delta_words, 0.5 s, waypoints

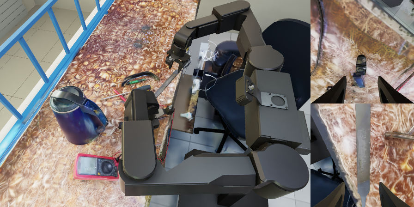R 94 777 778, -16 97 -16, -81 -4 58, 48. L -41 778 441, -10 99 -3, 32 0 -95, 44. Camera 833, -1 81 59, 100 1 0

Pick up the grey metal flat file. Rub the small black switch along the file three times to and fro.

R left 10 down 28 near 6 tipright 1 open 1 L left 5 down 24 near 1 ccw 1 tipright 1
